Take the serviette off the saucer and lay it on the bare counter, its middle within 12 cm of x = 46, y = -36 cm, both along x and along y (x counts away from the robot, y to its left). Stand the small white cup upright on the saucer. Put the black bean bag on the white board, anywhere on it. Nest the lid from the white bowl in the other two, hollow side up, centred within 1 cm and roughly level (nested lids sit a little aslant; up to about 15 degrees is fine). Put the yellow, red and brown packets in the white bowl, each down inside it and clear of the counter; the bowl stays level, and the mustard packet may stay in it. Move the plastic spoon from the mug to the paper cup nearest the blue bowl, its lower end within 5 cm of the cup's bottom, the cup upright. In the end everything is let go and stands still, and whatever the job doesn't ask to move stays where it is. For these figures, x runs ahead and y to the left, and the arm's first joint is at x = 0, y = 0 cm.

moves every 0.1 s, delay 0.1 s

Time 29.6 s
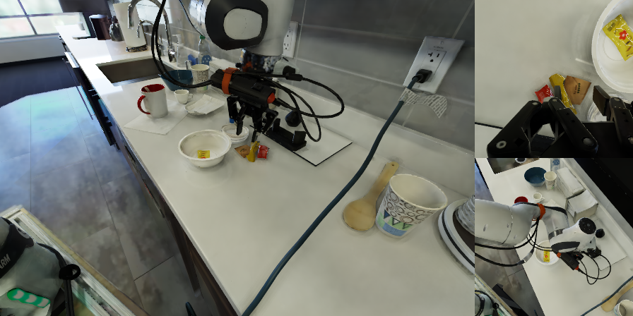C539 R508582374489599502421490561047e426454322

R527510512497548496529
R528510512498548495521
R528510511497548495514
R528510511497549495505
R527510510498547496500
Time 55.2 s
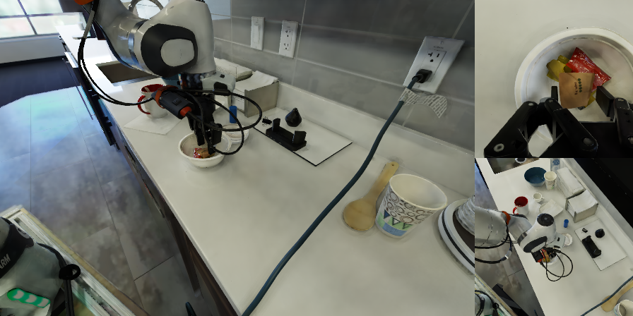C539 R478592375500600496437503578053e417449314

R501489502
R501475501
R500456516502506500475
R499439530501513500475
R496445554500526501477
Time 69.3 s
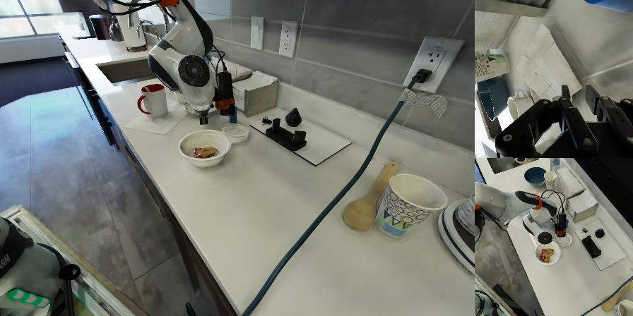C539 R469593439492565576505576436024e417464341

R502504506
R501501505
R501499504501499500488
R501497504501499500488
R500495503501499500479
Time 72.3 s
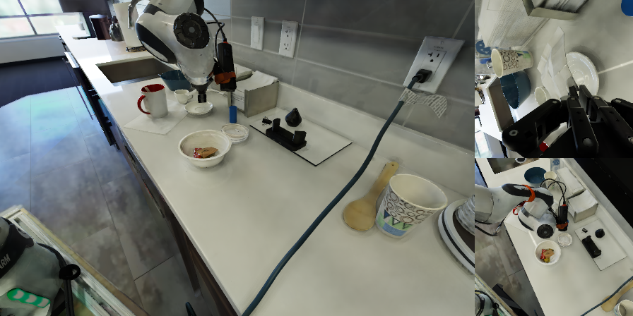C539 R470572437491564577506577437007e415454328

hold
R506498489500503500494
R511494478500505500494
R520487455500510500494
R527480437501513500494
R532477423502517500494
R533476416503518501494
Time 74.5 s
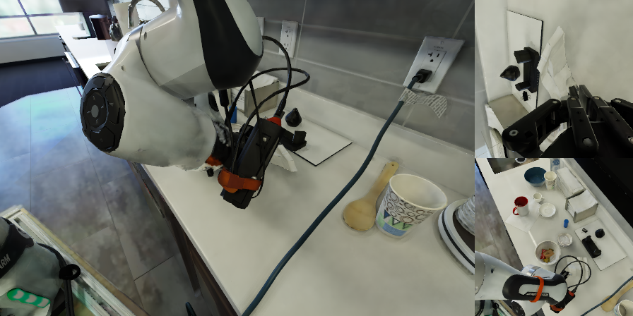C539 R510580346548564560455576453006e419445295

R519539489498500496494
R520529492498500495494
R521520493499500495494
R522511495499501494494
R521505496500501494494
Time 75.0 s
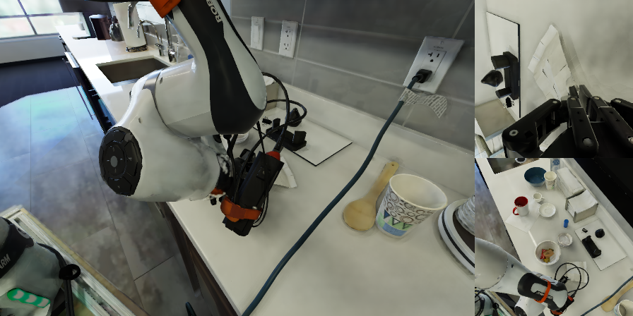C539 R510593343547566559454575452006e426449307

R520501498500501494518
R519499498500500494518
R519498498500500494517
R518498498500500494509
R508495490500500495540
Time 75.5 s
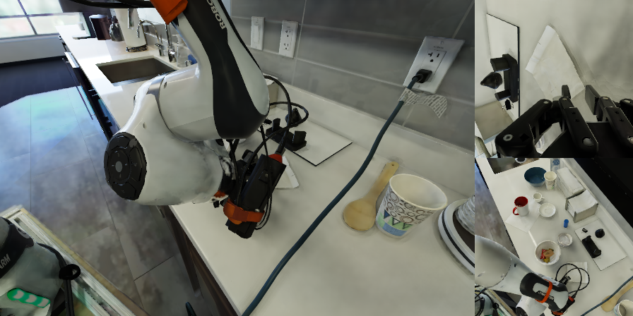C539 R512593343548565559456576452023e427450308

R495492483499499496540
R486475491497485491540
R480456501496471486540
R476439518495458480538
R474427528496452477530
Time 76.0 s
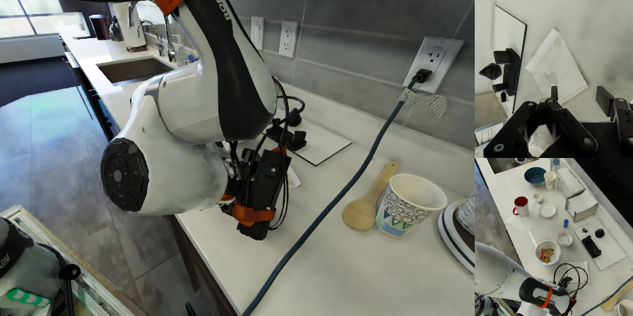C539 R512590340544564563472576442054e426449304

R470433540496449474522
R467444547495447474514
R463460558495446474506
R462473569494445474500
R464481575493445474500
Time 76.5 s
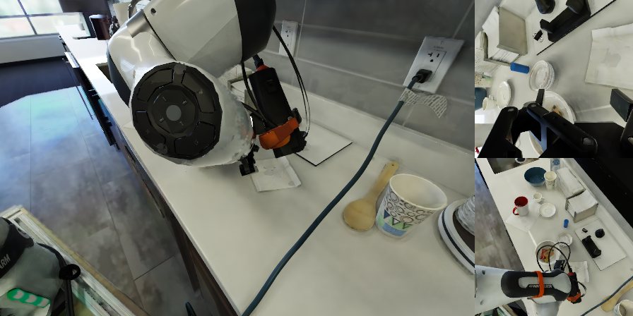C539 R503570356516559579537571440080e416445289

R466487578492445474500
R468492577491445474500
R471495576490445474500
R471499576490445474500
R470501577490446475500
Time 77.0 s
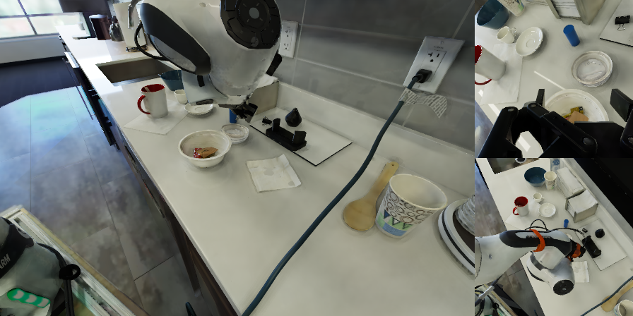C539 R490563384482566573587545481080e417445298

R467504579490446475500
R465506581491447475500
R464509583491447474500
R463510583491447474500
R463510584491447474500
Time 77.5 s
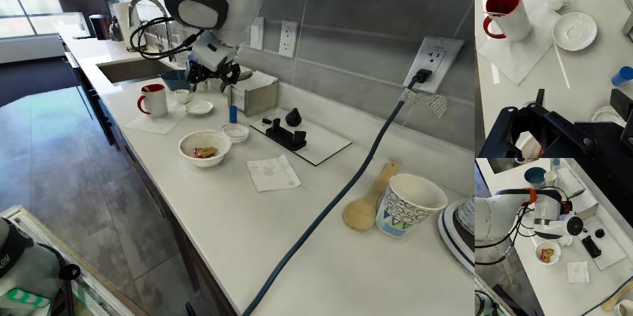C539 R475563413465581546590515541080e419450316

R464509584491448474500
R465510585492448474500e498538564
R465510585492448474500e496544565
R464512586492453476500
R464514587493458477500
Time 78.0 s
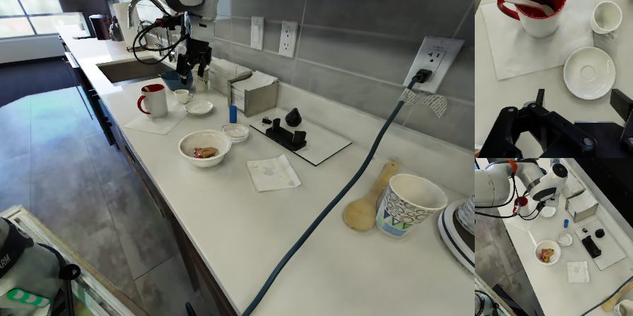C539 R459566442473595516547499588080e416461337

R465516585494462478500
R465516583494465478500
R472513570495471481500
R479510559496477484500
R490504540498486489500
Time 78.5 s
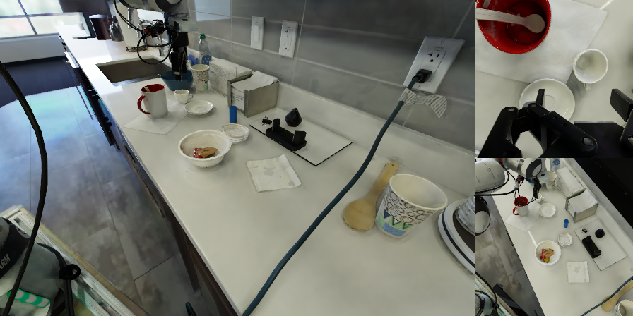C539 R445572468492600500503500600080e412479356

R499499525499492493500
R503494515500496495500
R504491509500497496500
R503491506500498497500
R501492505500498497500
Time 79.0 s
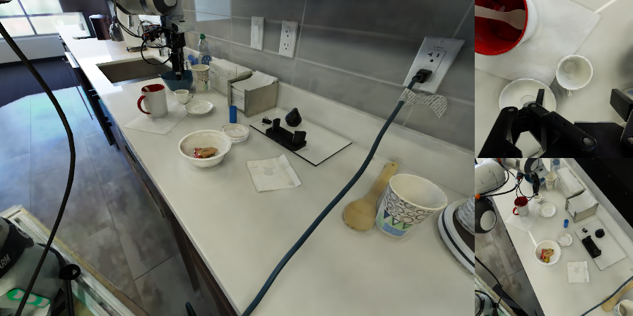C539 R443574475498600499494501600080e411488362

R500494504
R499497503
R498500501
R497501500
R497501500
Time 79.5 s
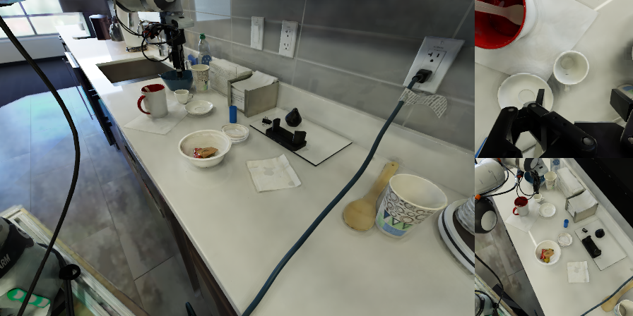C539 R444572477500600499493501600080e411489362

R498500500
hold
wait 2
R498514500
R495527500
R493542500
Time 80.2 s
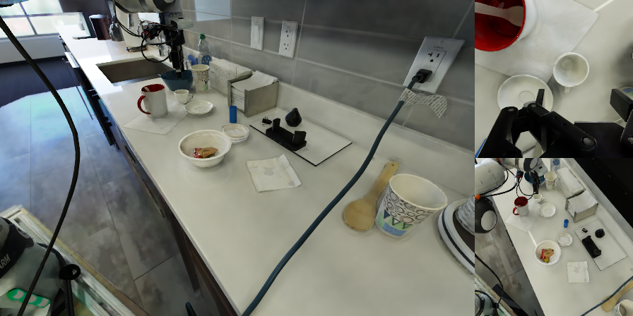C539 R443573476500600498492502600080e410490362

R492552501
R493550502
R494544502502502501500
R496531502503502501500
R497521502503502501500
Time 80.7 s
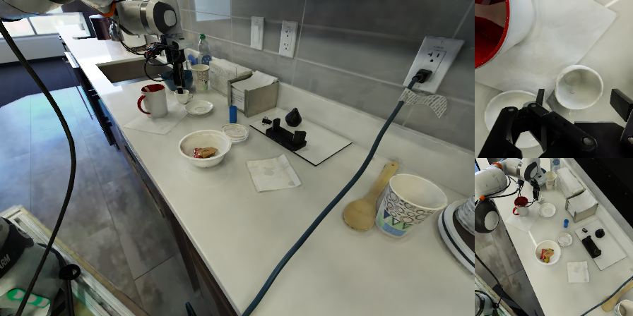C539 R442590476501600496491504600080e410495365

R497511502503503501500
R496505502503503502500
R496502502503502502460
R496502502503502502460
R496502502503502502460
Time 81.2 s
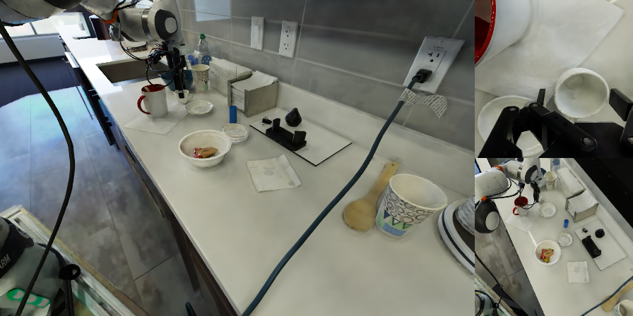C539 R442593476502600497491504600074e410497365

R496501501503502502460
R496499499502502502460
R496499499502502502460
R496487499502502502460
R496476499502502502490
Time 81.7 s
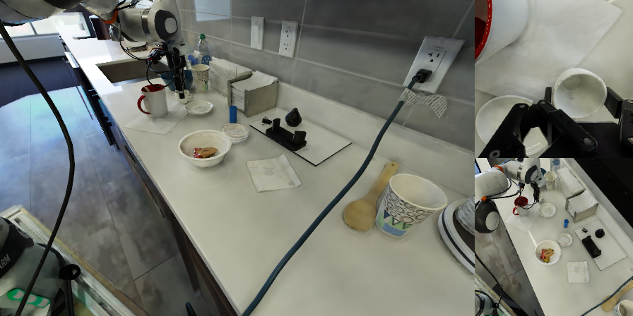C539 R442593477502600497491503600064e410496365

R501459493501498502490
R507446486501494502490
R517453473500481502490
R526466462499469502490
R534483452497460501490
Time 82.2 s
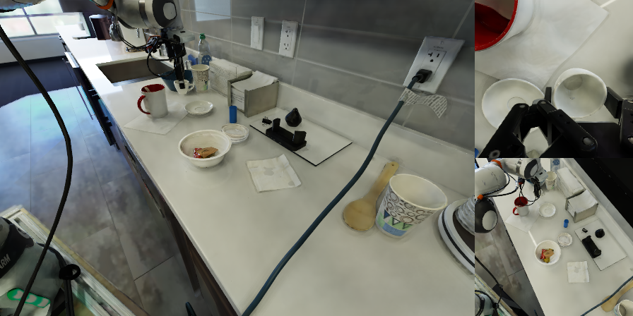C539 R444581477502600501482500598064e411490362

R536495448498456502490
R533500450499456502490
R530501453500458502490
R522498461501465501490
R515496469501472501490
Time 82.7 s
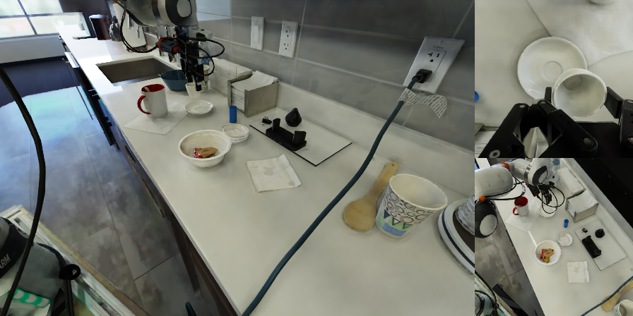C539 R460581462501600498437502578064e416480356

R505494479502481500490
R499494486502489500490
R497494491502494500490
R497494493502496500490
R499494494502497500490
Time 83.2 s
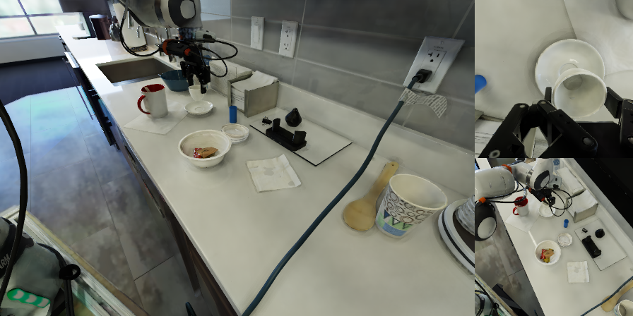C539 R462581457500600498424502565064e418476352

R500494495501497500490
R500495495
R500496496
R500498498
hold
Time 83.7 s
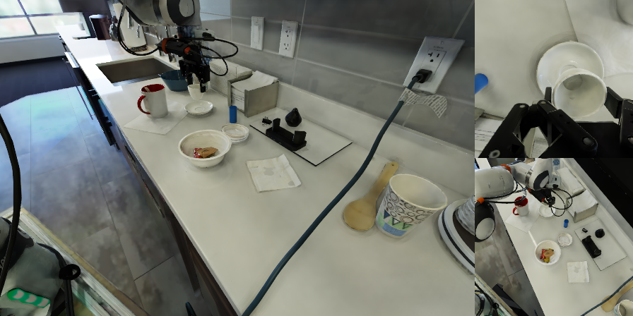C539 R462579456501600499422501563064e418474351

hold
R500502501
R501501502
R501501502
R501501502
R501501502
R501501502
R501501502
R502512503
R503523505
R504532505
R503536505
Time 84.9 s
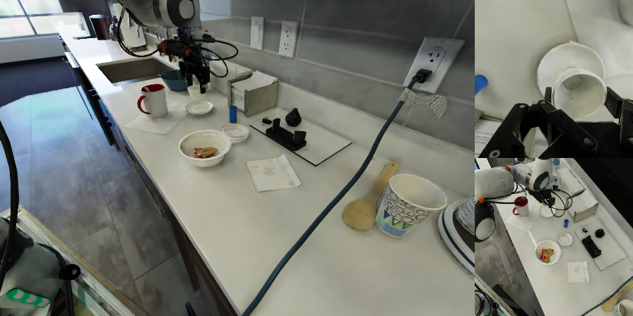C539 R462582455501600499422501563064e418474351

R502531505
R501524505
R500513505
R500506505
R500502505501500501516
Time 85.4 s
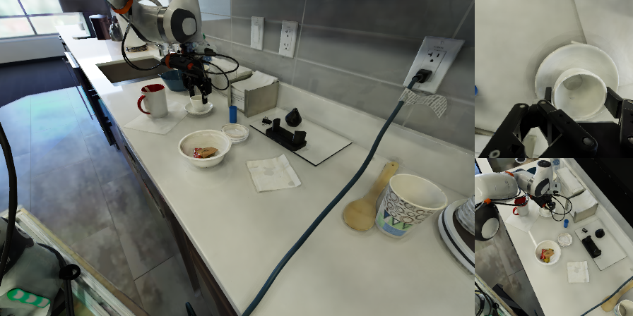C539 R463591455501600498422502563064e419479354

R500501505501500501516
R500501504501500501516
R500501504501500501511
R499489503
R499476502
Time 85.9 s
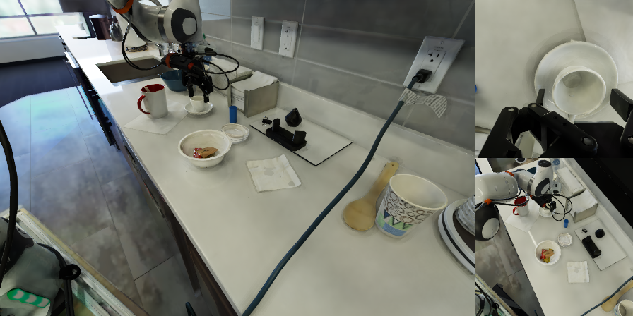C539 R463591456501600499422502563080e419478353

R489453495502498500460
R479434486503495500460
R457431468508485497460
R437437451512477495460
R422451437515471493467
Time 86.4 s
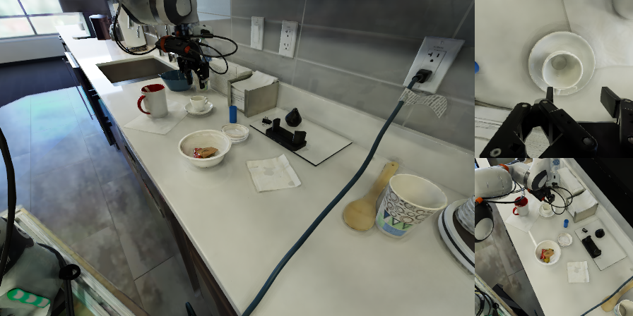C539 R459574460503600508418498557056e417470347

R414462426517469492476
R416471419517470491485
R422476417516471491493
R438481426513476492500
R453483438511481494500
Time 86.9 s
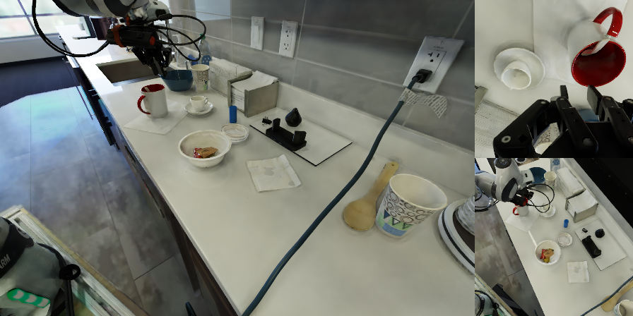C539 R430560446505594533403497522028e407450322

R473489455507488496500
R487494469504494498500
R495498479502497499500
R497500486
R497501488
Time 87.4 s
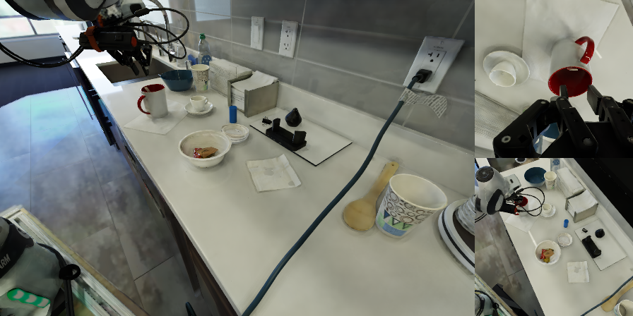C539 R422556436505591540400501509028e403445307

R498501489
R498500490
R498498493
R499498496
R500499499
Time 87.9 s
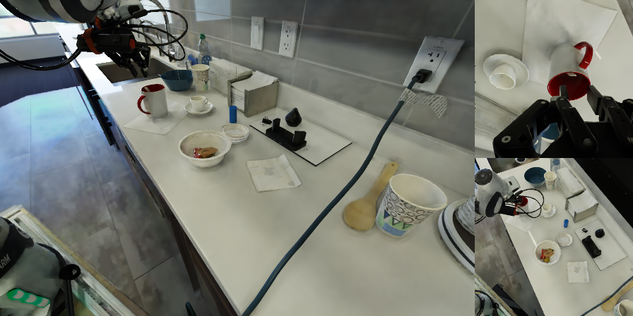C539 R421556433504591541400501508028e403445305

R500500500
hold
R500501502
R500501502
R500501502
R500501502
R500501502
R500501502
R501501502
R501511505
R501521508
R501531512
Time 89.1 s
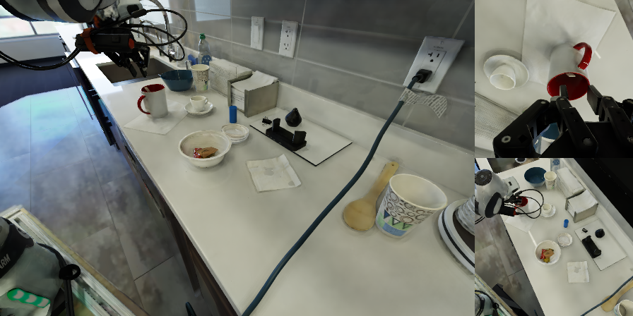C539 R421556433504591541400501509028e403445305

R501537514
R501535515
R501531516
R501522516
R501515515
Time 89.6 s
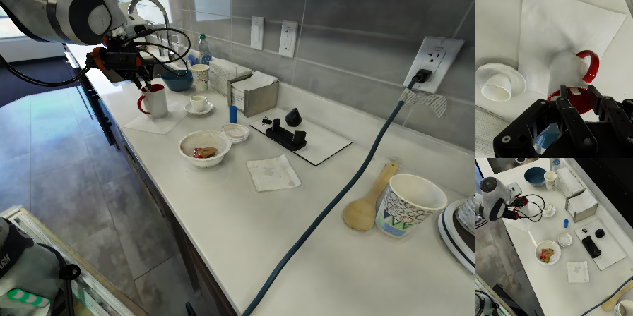C539 R421568435504591541400501509028e404447314

R500508512
R500504509
R499501507500499500472
R499500506500499500472
R499500505500499500474
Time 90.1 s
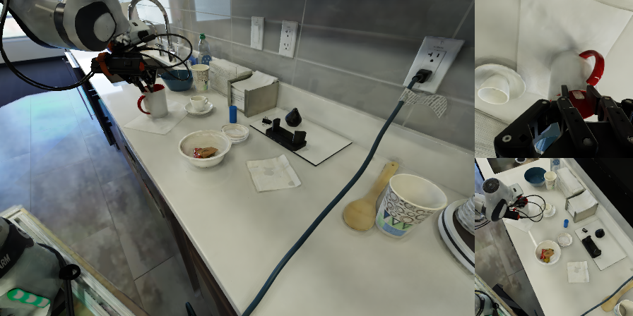C539 R421571437504591541400501509021e404448318

R499501505500499500483
R499501504500499501490
R499501503499500501491
R499488502499500500492
R500474499
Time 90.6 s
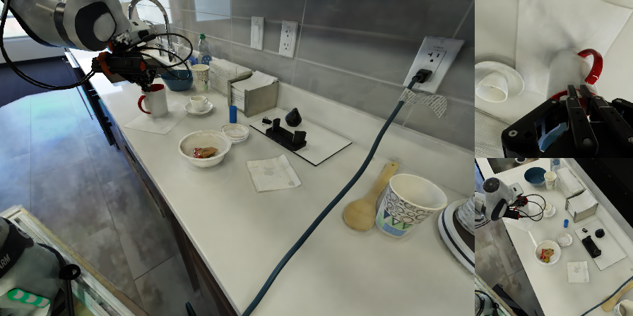C539 R421570438504591541400501508008e404448318

R500447495
R500422490
R505405491
R510398492
R525425515498502499493
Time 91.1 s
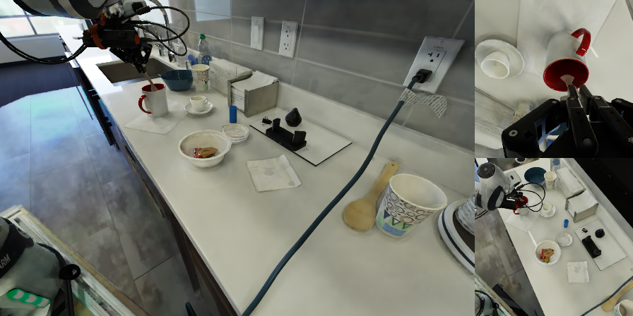C539 R420551441502591542400500506007e404446311

R539455539496503497493
R551485561494502496493
R557503577493501495493
R560511587493500495493
R560510592493500495493
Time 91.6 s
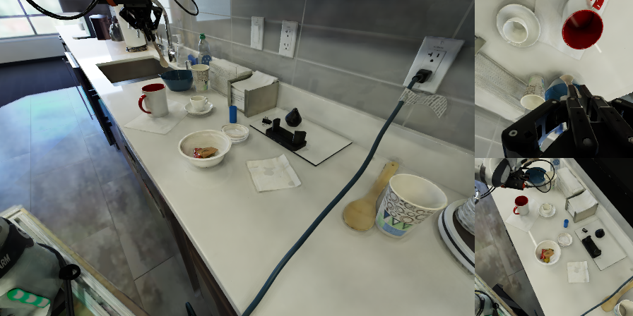C539 R432533456504591540400502507007e406449316

R557506590493500496493
R554502588494500496493
R546498574496500496493
R539490565499500496493
R527482546500500497493
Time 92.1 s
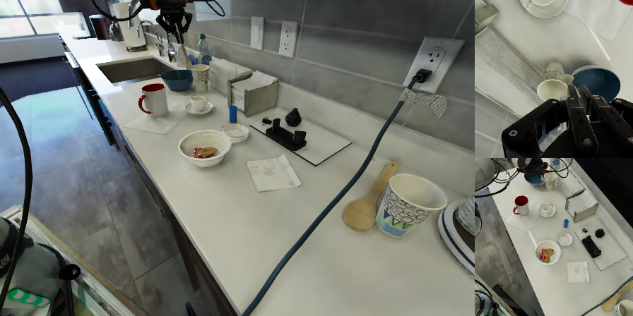C539 R449539483507594533400505506007e413466345

R517485525
R510490512
R508494504
R507495500
R507496497
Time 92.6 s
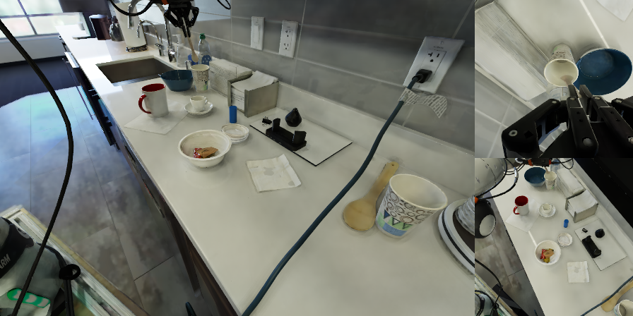C539 R453536493508594534400507505007e416478354

R507496497
R505498497
R503500498
hold
hold
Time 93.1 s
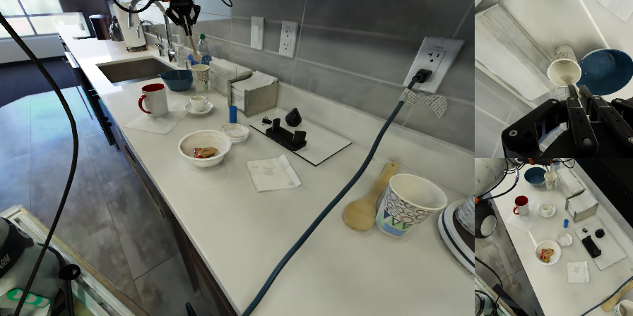C539 R455535492509594533400507506007e416479355

hold
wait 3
R500513501
R500527503
R501544508
R502556513
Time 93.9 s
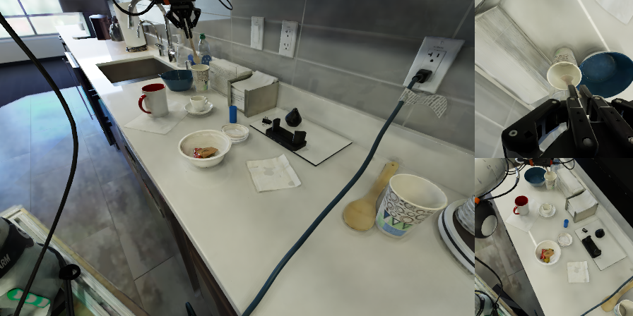C539 R455539492508595531400507506007e416480356

R502558517
R502555518
R502543518503501499493
R502533519504501499493
R501521517504501500493
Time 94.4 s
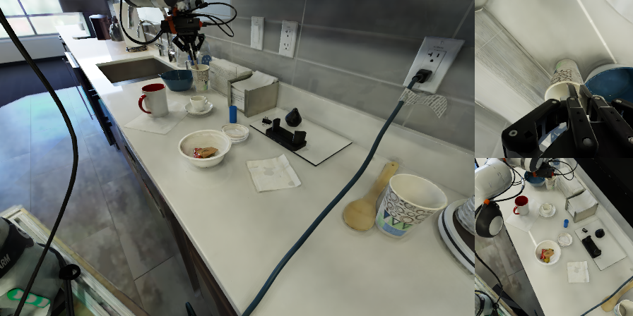C539 R456560496509595530400508506007e417488360

R501513516504501500493
R500506513503501500493
R500501511503501500493
R500499509503501500538
R500498507503501501538
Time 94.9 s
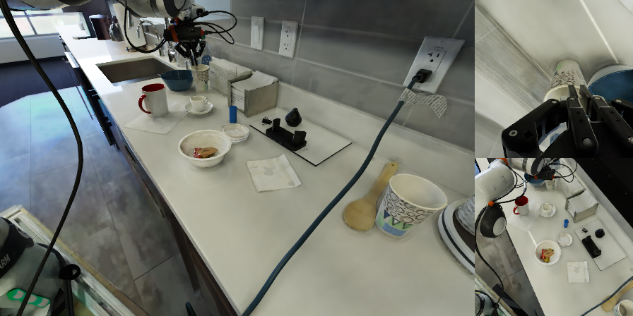C539 R456565498509595531400508505008e418493362

R500498506503501501536
R500499505502501501528
R498489498502501501520
R497478491501501501512
R494461480
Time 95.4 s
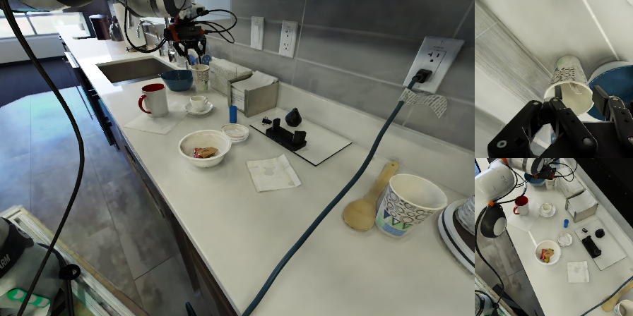C539 R456564500510594533401509506043e417492362

R491446468
R489445462
R487451458
R487471463496500501500
R489488468496500501500
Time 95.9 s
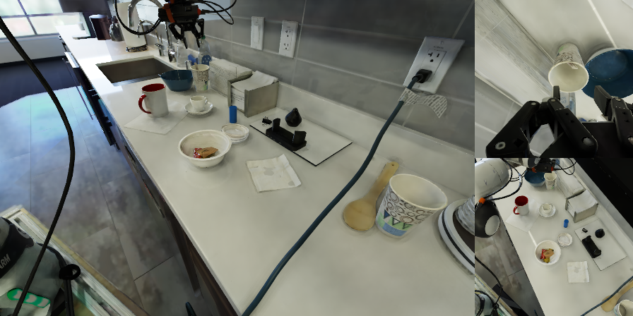C539 R456546496510592537401508507045e416482357

R491500474495500501500
R493505478496500501500
R495504481496500501500
R495501483497500500500
R495500485
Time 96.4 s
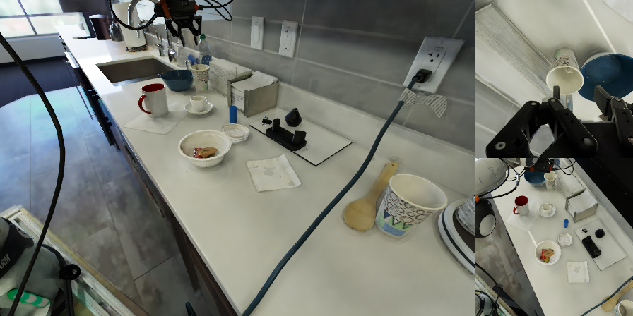C539 R455544493510593535401508507045e415477354

R496502487
R498506490
R500508494
R502508498
R502505501
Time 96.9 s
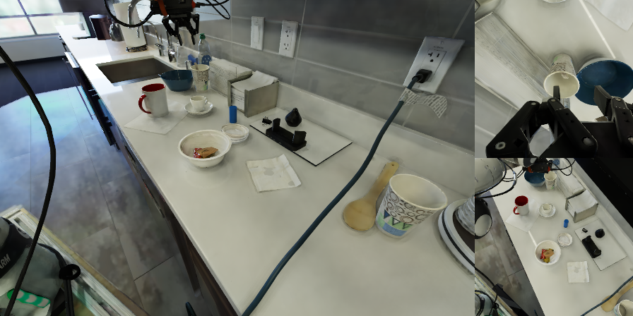C539 R453544489509594533400508506045e415474351

R502501503
R502499504
R502499504
R501499504
R501499504
R501499504
R501499504
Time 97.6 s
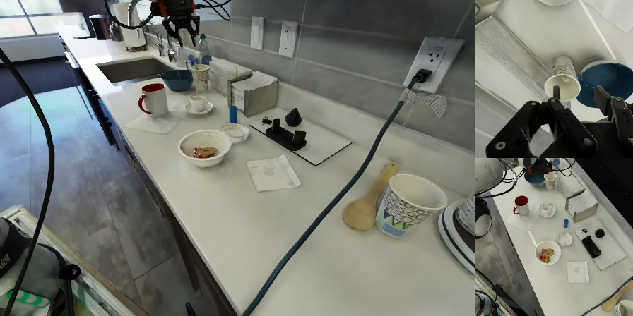C539 R453545488510594533401508506045e414474351

R501500503
R501500503
R500501503
R500501502
R500502502
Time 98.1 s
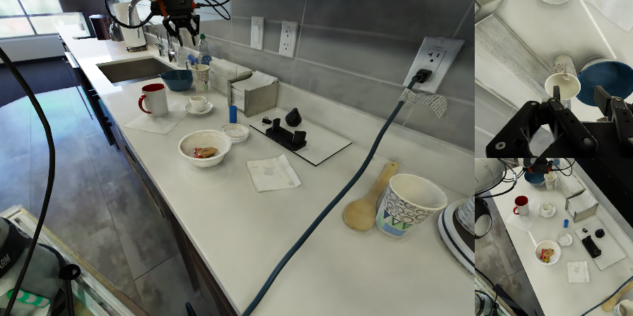C539 R453544489510594533401508506045e414474352

R500502502
hold
hold
hold
hold
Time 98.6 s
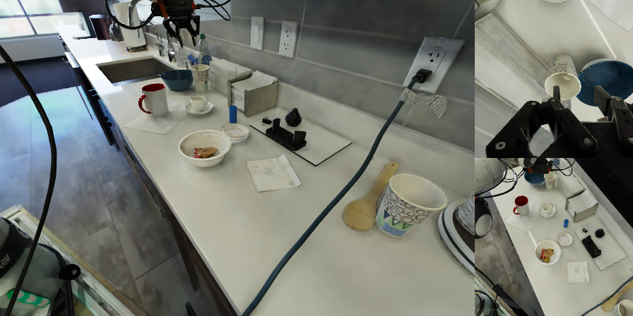C539 R453545489510594533401508506045e415475352

hold
hold
hold
hold
hold
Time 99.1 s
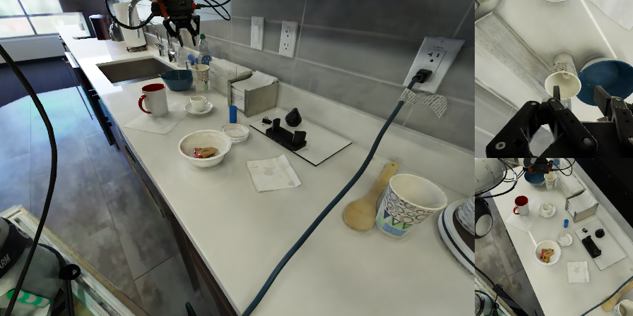C539 R453545490510594533401508506045e415475352

hold
hold
hold
hold
hold
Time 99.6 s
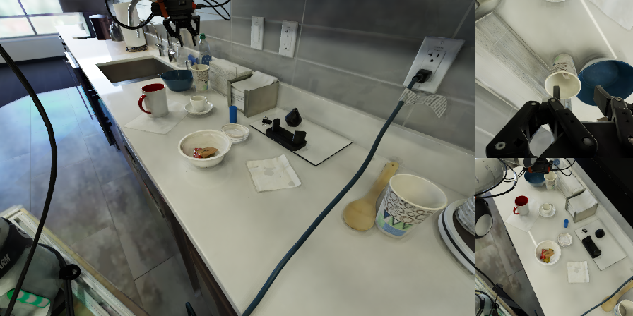C539 R453545490510594533401508506045e415475352

hold
hold
hold
hold
hold
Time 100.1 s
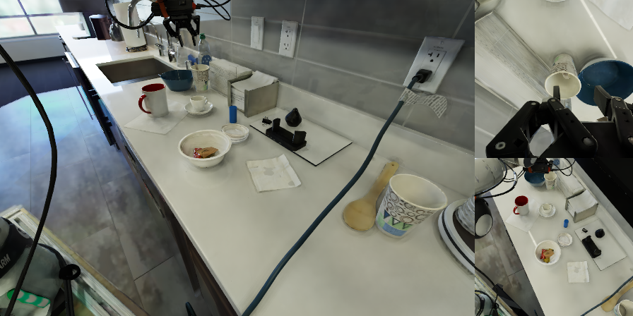C539 R453545490510594533401508506045e415475352

done
